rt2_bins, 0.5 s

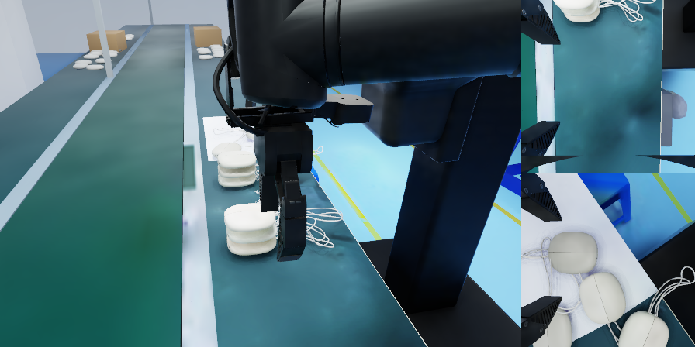R 222 -412 77, 0 0 -100, 57 82 0, 108. L 341 365 176, 1 3 -100, 1 100 3, 108. Camera 438 744 492, -17 -87 -47, -98 19 1

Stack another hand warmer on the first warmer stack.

0 126 123 114 128 127 126 0 129 141 128 128 128 128 1
